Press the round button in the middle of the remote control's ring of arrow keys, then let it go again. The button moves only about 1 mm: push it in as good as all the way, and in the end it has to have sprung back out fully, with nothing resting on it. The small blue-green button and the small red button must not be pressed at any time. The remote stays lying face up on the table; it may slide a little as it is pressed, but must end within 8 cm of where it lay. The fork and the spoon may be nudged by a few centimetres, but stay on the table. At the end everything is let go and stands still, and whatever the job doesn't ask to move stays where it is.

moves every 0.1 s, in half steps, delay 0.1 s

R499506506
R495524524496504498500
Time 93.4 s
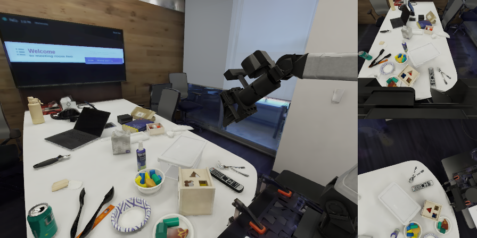C519 R547550390455569556577499563073

R492552552494508495500
R490592582488514492500
R494636606482518487500
R503666615479520487500
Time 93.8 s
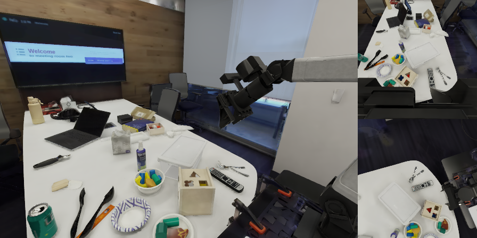C519 R546556398459571557580499560073

R518690616479522487500
R533708608480524490500
R548724591479524489500
R560732568478522491500
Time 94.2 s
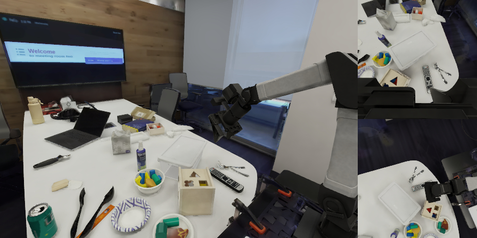C519 R550588419473581553588499547073

R568724547479520492500
R570706526481518493500
R563678509484516496500
R550642498487512498500
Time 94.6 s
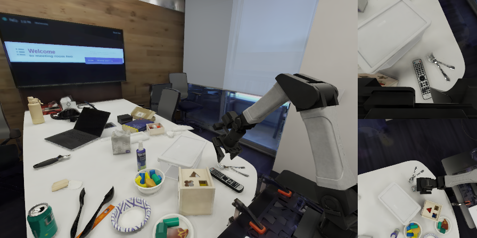C519 R562619427483587546593499536073

R535602488491508500500
R519566485493504501500
R510544480494500499500
R507540477491500500500
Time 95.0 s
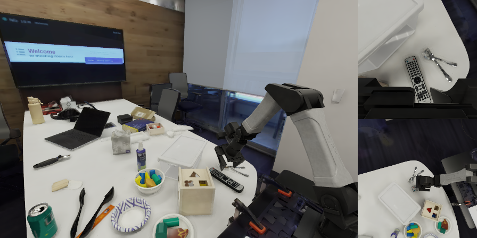C519 R565627429485587547594499533073

R508542470489500499500
R510542467487500498500
R511544465487500498500
R511540465487500498500
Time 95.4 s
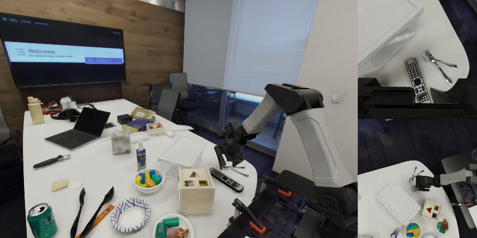C519 R565628429484587547594499533073

R509530473489500499500
R504514487
hold
R502496501
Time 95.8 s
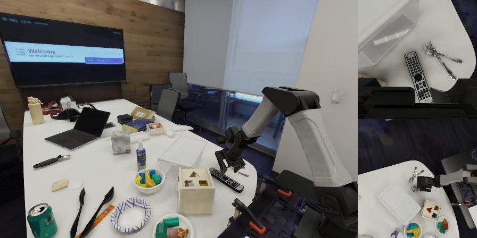C519 R566632425485589543594500534073

R502496501
R501496503
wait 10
R496508513501500498460
R492518525501500498460
R490524533501500498460
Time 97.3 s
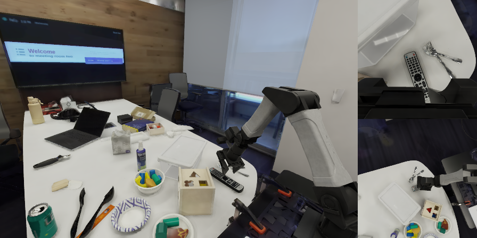C519 R566632426485589543594500533038

R493524528500500500462
R496528516498500499483
R498528513
R496528516
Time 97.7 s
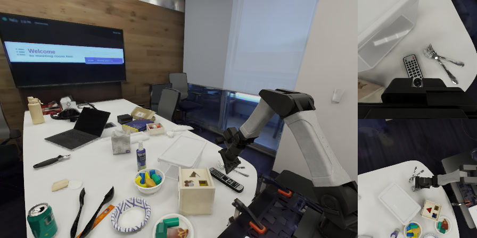C519 R565636429485589543594500533000

R496526518
R495524520
R494522521
R495522520
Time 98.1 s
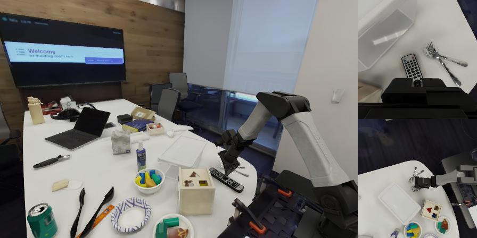C519 R565639429485590542594500533000

R495516520
R496510518
R495506520
R493506519
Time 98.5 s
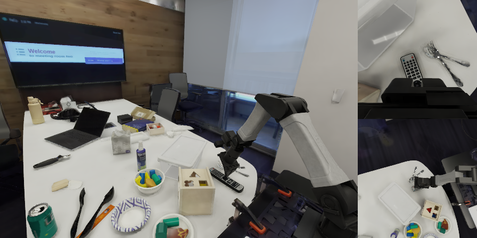C519 R565640429486590541594500533000

R493506519
R493506519
R495504515
R496502507
R498502504
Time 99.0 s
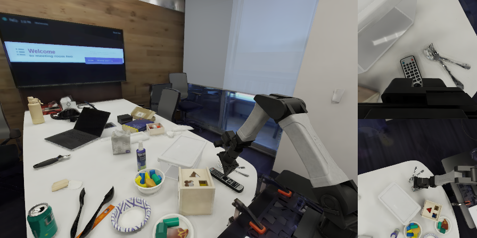C519 R564641431485589543594500533000

hold
hold
hold
hold
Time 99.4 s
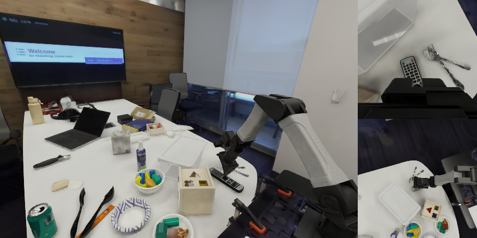C519 R564641432485589543594500533000

hold
R502504496
R503508495498500499500
R503514490496500498500
R504518488
R504518488495500497500
R504514488
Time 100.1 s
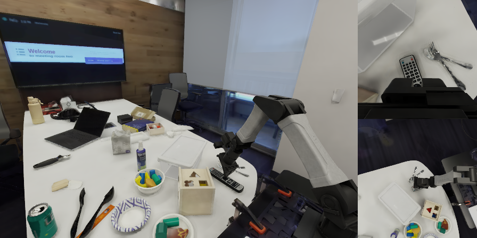C519 R564643431485589542594500533000

R504516487495500497500
R505520485493500496500
R506524483493500496500
R508526479491500496500
R510530471489500495500
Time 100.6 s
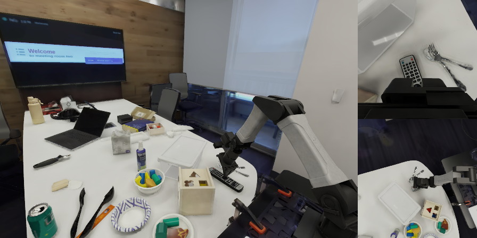C519 R564643432485589543594500533000

R500500500500500500500
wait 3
R503454495500500500540
R504408488500500500540
R511368474500500500540
R515336461500500500540
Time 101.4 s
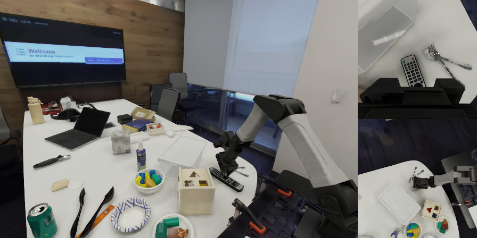C519 R564637431485589542594501533046

R520346447500500500527
R526378430496500498515
R527438428489500495500
R523482436485500495500
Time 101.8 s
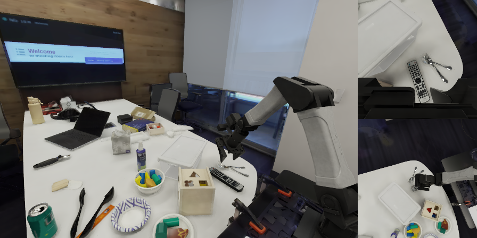C519 R565615430482586549594501533073

R518500451485500495500
R516500459487500494500
R513498464491500496500
R513496469493500496500
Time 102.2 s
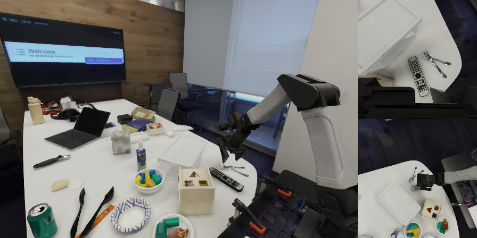C519 R566615426484588545594501533073

R511492474495500497500
R505486489
R501484503
R500490504
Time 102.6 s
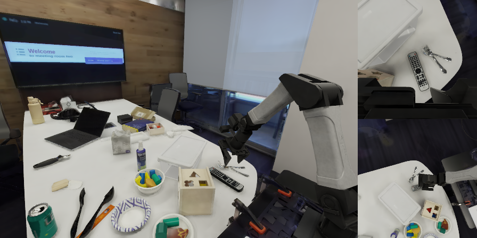C519 R567614422485589542594501533073

hold
hold
hold
hold
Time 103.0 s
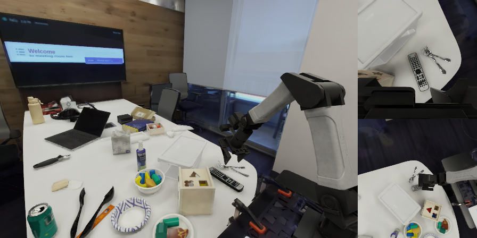C519 R567614423485589543594501533073

hold
hold
hold
hold
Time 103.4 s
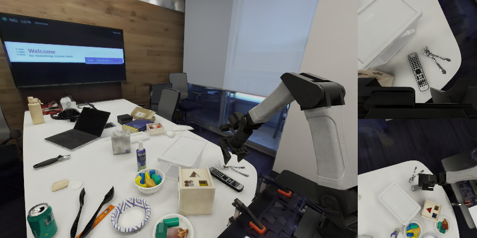C519 R567614423485589543594501533074

hold
hold
hold
hold
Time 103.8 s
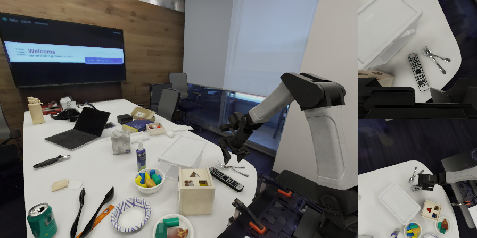C519 R567614423485589543594501533074

hold
hold
hold
hold
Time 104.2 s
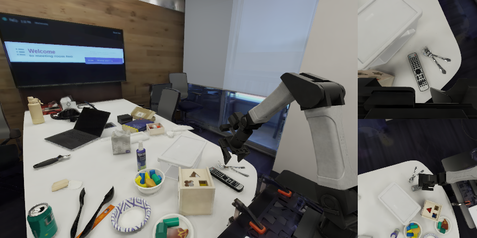C519 R567614423485589543594501533074

done
